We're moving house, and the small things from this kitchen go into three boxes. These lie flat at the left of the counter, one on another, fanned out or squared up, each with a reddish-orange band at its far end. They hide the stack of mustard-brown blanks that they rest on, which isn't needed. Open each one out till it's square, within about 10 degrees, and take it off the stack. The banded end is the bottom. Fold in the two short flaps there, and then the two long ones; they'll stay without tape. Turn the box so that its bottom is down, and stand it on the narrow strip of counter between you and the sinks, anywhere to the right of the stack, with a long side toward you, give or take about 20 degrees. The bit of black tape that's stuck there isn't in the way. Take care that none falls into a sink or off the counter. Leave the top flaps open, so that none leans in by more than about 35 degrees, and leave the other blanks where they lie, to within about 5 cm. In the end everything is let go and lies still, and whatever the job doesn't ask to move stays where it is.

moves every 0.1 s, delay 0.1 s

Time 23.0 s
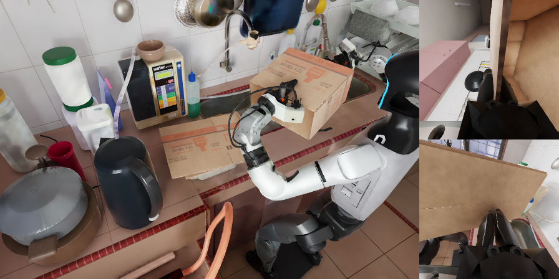C543 R583607438407521471467480592000e660619435 L559597409569481570513598514003e540637353

R509499506
R520496517498498500500
R522494522
R517494523
R510497513
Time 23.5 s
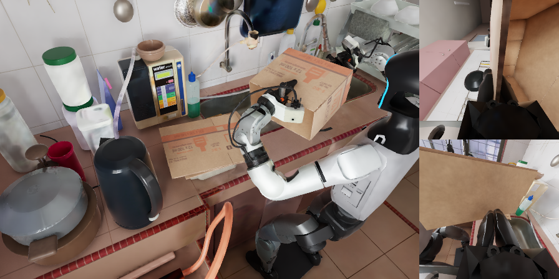C543 R589606441408521467463482591000e662618435 L559597409569481570513598514003e540637353

R505499508
R501501505
R501501504
R501501504
R500501503
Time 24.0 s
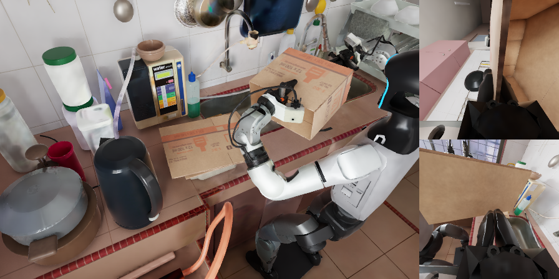C543 R590606443408521468464482591000e662618434 L559597409569481570514598514003e540637353

R500501503
hold
hold
hold
hold
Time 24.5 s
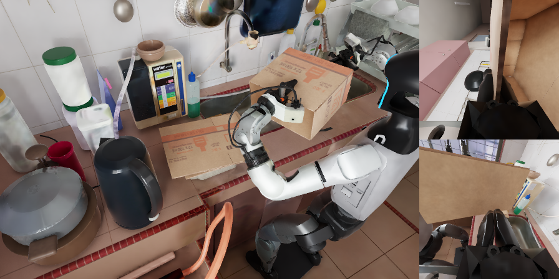C543 R590606444407521468465482592000e663618434 L559597409569481570514598514003e540637352

hold
R505500503 L501504505496496502498
R509501506500502500500 L502508509492492504498
R518502511501505500500 L504516519484483508498
R525502515503507500500 L504521525478476511498
R528500517504507501500 L504524528475472513498
R528498517504507501500 L503525529475471513498
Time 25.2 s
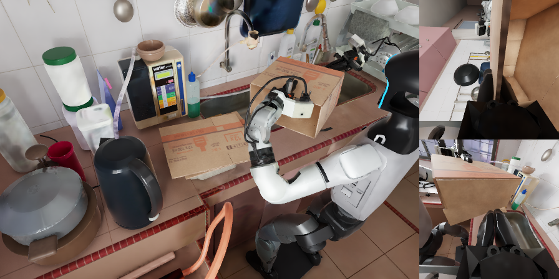C543 R597609448406522474470483594000e666618431 L562602415556502583502600497003e539633349

R527498516504507501514 L502528530475472511498
R527498515504507501507 L501531531474471509498
R523497513504507501513 L500539533473471506498
R521496512503506501507 L499546533471470504498
R517496509503505500523 L498553535471470501498
